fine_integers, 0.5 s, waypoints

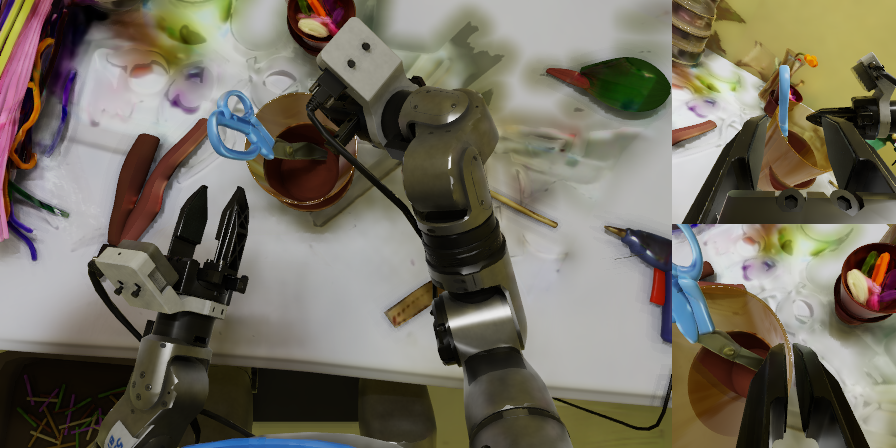R 346 -31 117, 36 58 -73, 78 -62 -10, 6. L 242 71 164, 97 -23 -8, -14 -80 58, 41. Camera 147 -2 704, 13 -6 -99, -1 -100 6
34634,-3124,11692,-23571,-10820,-8605,601,24204,7100,16414,19357,3780,16519,4053

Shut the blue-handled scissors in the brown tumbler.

34639,-3140,11696,-23566,-10817,-8619,0,28453,6693,15167,19298,3223,16839,3420
